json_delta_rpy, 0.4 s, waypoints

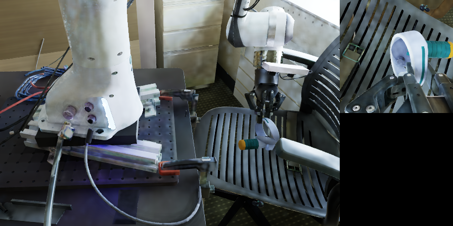R 173 -441 -142, -58 7 -81, -13 98 17, 22. Camera -498 -116 460, 77 -3 -64, -3 -100 0

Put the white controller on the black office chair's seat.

{"arm": {"position": {"x": -2.9, "y": -4.2, "z": -23.4}, "rotation": {"roll": 0.6, "pitch": 0.5, "yaw": 0.6}, "grip": 0.00}}
